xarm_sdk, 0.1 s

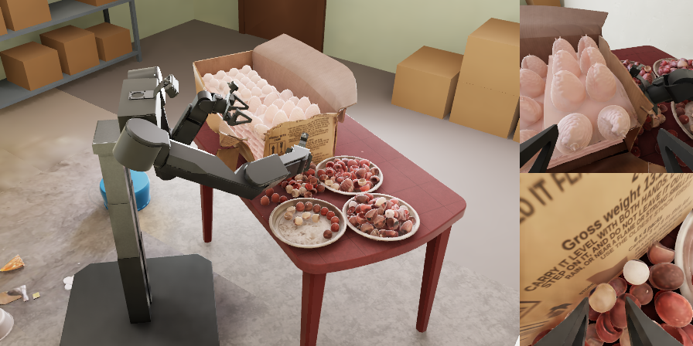R 540 174 62, 7 71 -71, 92 -32 -23, 36. L 360 240 264, 93 1 -37, 0 -100 -1, 99. Camera 172 -1542 1217, 11 82 -56, 99 -13 0
right.set_servo_cartesian([539.7, 174.3, 62.5, -161.6, -42.0, 58.3])
right.set_gripper_position(307)
left.set_servo_cartesian([359.8, 239.7, 264.0, -178.8, -68.1, -0.9])
left.set_gripper_position(844)

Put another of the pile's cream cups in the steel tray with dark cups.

right.set_servo_cartesian([534.2, 179.1, 49.5, -160.9, -41.5, 57.8])
right.set_gripper_position(301)
